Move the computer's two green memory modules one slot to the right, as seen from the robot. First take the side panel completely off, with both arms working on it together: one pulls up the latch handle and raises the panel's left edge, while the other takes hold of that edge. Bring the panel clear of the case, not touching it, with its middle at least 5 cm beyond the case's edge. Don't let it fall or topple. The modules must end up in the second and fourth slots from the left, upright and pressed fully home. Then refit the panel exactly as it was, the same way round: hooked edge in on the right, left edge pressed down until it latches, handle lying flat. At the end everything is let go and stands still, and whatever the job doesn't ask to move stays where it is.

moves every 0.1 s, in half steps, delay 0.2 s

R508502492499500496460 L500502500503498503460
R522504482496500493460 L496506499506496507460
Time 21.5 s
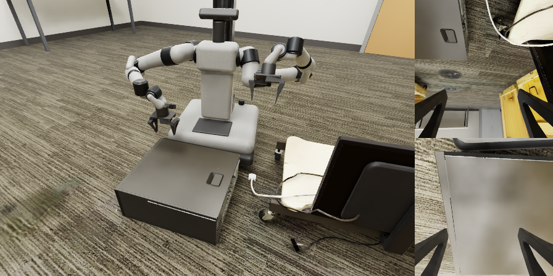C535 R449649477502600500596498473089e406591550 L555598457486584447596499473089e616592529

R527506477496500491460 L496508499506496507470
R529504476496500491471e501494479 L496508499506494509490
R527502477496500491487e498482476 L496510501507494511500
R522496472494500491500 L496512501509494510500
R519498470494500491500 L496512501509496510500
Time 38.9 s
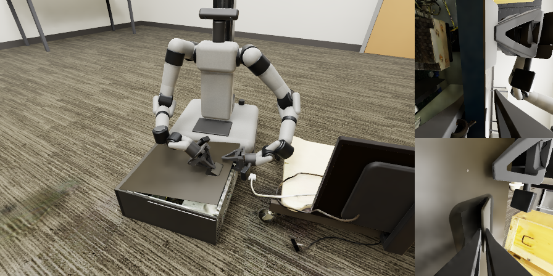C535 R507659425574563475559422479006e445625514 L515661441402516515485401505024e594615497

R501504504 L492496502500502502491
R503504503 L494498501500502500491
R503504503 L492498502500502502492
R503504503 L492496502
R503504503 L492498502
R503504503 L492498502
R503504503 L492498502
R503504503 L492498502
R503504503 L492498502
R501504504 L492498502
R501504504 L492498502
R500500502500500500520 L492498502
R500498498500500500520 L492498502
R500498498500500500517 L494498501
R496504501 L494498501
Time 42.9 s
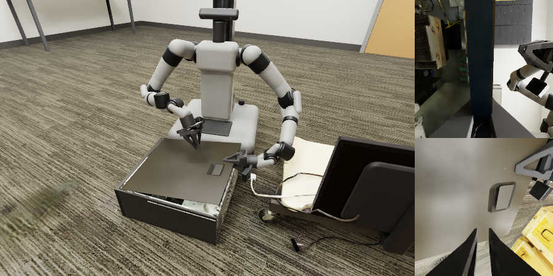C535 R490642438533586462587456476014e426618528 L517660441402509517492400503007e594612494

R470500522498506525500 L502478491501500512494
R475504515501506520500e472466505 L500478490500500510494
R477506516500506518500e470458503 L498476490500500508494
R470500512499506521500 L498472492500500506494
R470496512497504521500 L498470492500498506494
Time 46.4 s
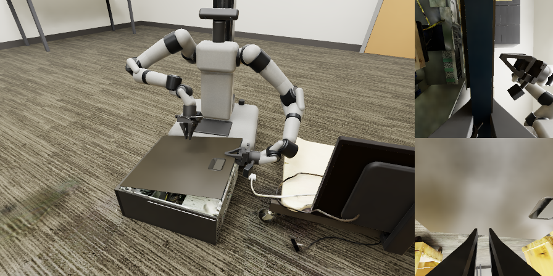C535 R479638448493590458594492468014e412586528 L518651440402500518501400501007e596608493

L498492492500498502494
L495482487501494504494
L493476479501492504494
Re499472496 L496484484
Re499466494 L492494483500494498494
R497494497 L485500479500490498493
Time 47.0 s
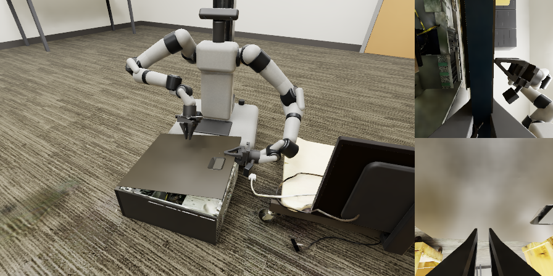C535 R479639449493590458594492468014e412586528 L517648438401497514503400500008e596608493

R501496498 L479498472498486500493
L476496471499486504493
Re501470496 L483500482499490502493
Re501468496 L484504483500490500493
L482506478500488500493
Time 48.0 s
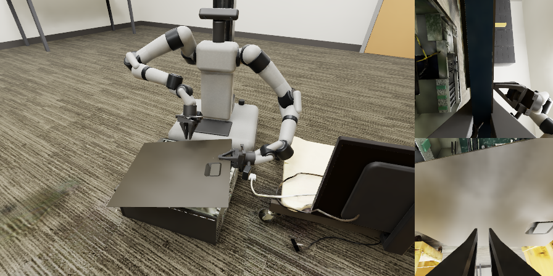C535 R479638448493590457594492468014e412579527 L510646428400496497504400501008e594611493

R497494497 L476506477500488500493
L474500478500488502493
L479500483500490502493
L480500484498492500493
Re503478497 L475500483500492500493
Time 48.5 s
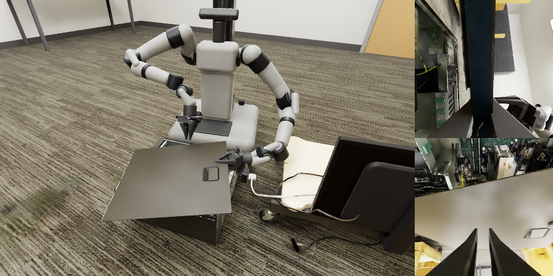C535 R479638449493590458595492468014e413576526 L506646422401496488504400501008e592613493

Re503474495 L470498479499488502493
L471496476499488502493
L478496485499492502493
L476496485498494500493
L473496482498492500493
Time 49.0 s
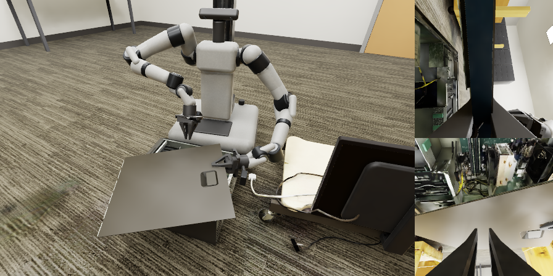C535 R479638448493590457594492468014e413573526 L503647417402495479505400502008e589616493

Re503480497 L471496476500488500493
Re505478497 L473494476500488500493
R499496496 L477496483498492500493
R500498498 L474494486498494500493
R500502502 L469494485498492500493
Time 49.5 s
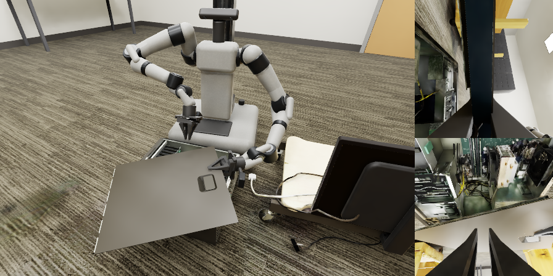C535 R478638449493590458594493468014e413571526 L499646411405495470505400502008e586618493

L471496476498488500493
L473494476498488500493
Re505480497 L476492485498494500493
R500512498e506486492 L479492489498494500493e478518503
R496518491497500503500 L481496488498496499493e478518503
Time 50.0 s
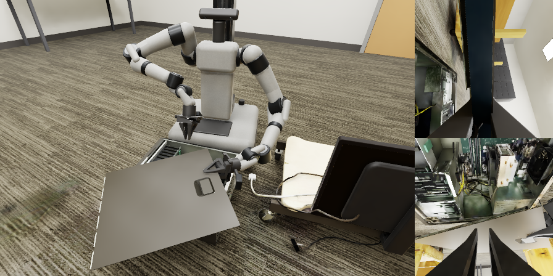C535 R478639449493590458594492468014e413570526 L495646406408493462506400502008e583620492

R496528491 L482496486496494499493
R497534497499498504500 L482490484496494499493
R499534496 L483490482496492499493
R500534498500500502500 L485492481495492497493
R499534496499500502500 L483492482495492497493
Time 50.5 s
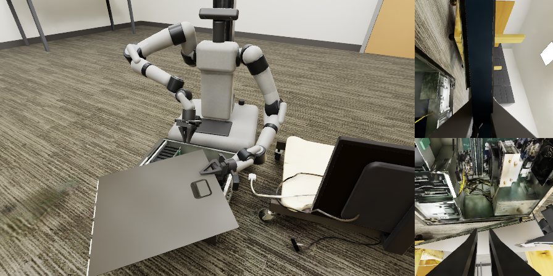C535 R477643447491589456594494468014e415570524 L492646404410493457507400502008e579623493

R498532499 L482492486495494497493
R500532498499500502500 L482494486498494499493
R497532497 L482494486498496499493
R499534496500500502500 L482496484497494497493
R497534497501500504500 L482494484495494497493
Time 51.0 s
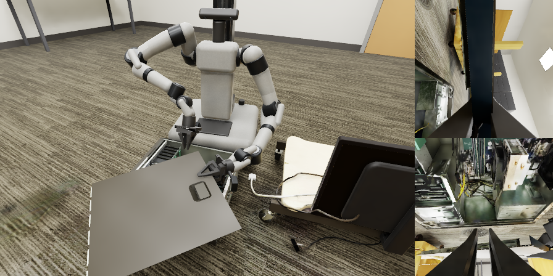C535 R476650445489589455594495467014e416574522 L490646400413492452508400503008e577625493

R499534496 L479488483495494497493
R500534498499498502500 L476486487495496497493
R497534497 L476486485495496497493
R498532499499500502500 L476486487493496498493
R498532499 L480488493493498496493
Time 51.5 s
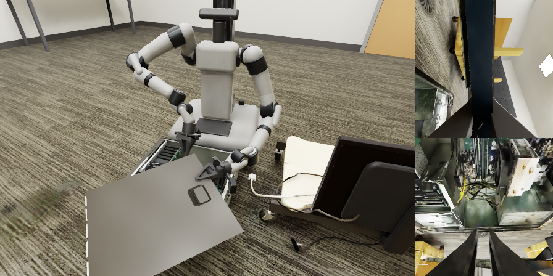C535 R475657443487588454595497468014e417579520 L488646397416492446508400502008e574626493

R500534500499500504500 L481486499495502495493
R500534500 L484488500495502495493
R500534500 L484486500495502497493
R500534498499498502500 L484484500493502498493
R498534499 L484484500493502498493
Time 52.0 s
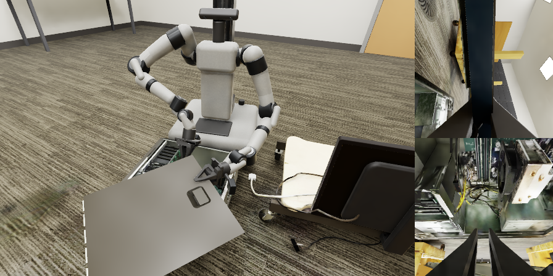C535 R474664442484587453594499467014e418583519 L487647396417492444508400502008e572626492

R500536500500498502500 L488486501
R500524500 L492486500
R503522503 L496490499
R505526505 L498496499
R502536508
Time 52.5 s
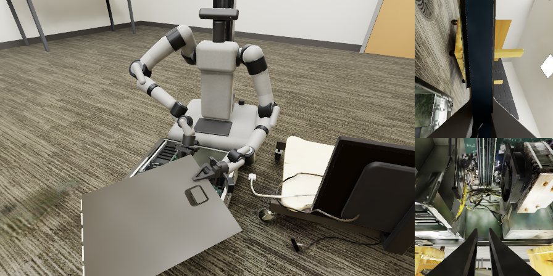C535 R474670441483587453594501467014e420587518 L486645396417492445507400505008e572626492

R502538508
R503536505e507528502
R503524505e505522503
R504524507
R500522500
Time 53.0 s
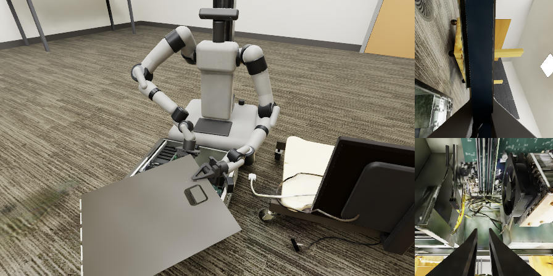C535 R474678442483587453595501468014e421591518 L485645395417492445507400505008e571626492

R500524500
R503524503
R502522501
R502520501
R502516501
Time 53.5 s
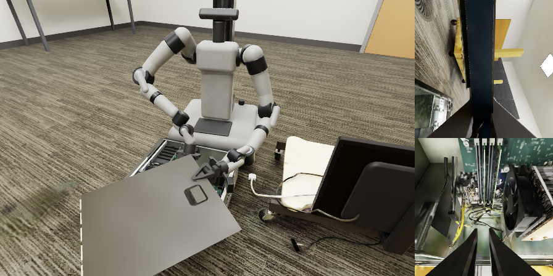C535 R474683443483587454595501468014e422595518 L485645395417492445507400505008e571626492

R502516501
R502514501
R503516503
R502514501
R502512501
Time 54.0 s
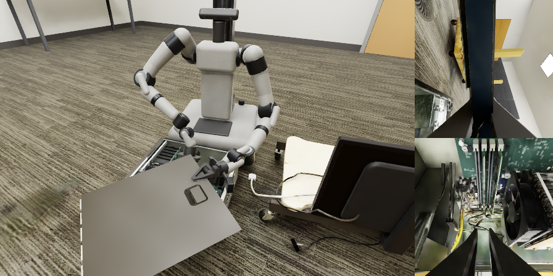C535 R474687443483587454595501468014e423597518 L485645395417492445507400505008e571626492

R500510502
R502510501
R500512502
R502512501
R502512501
